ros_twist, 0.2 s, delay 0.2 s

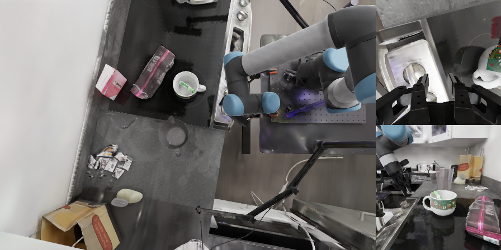R 387 224 79, 44 -4 -90, 85 -31 42, 31. Camera 523 440 1186, 2 -9 -100, -99 -17 0

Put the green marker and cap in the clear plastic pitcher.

twist: {linear: {x: 0.105, y: -0.014, z: 0.044}, angular: {x: 0.34, y: 0.02, z: -0.99}}
gripper: {position: 0.031}
